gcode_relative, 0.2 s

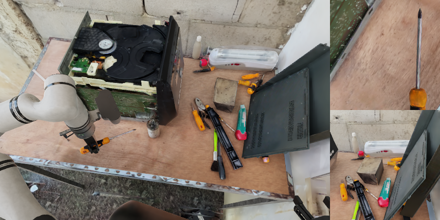R 236 -326 260, 79 22 -58, 27 -96 -1, 63. L 253 284 99, -2 10 -100, -74 -67 -5, 24. Camera 113 -7 774, 44 13 -89, 29 -96 0

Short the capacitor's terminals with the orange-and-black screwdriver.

T2 G91 G1 X0.1 Y28.5 Z-30.6 A-0.1 B1.5 C-7.3 S0.0
